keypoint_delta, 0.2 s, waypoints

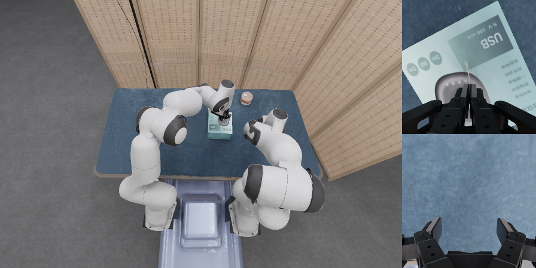R 369 1057 482, 0 100 0, 100 0 -9, 65. L 144 1084 676, 0 100 -2, -87 1 50, 2. Camera 1230, 1 89 46, 100 -1 0

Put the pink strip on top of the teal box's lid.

R500500500505500500496500501 L501522502505501503497501508
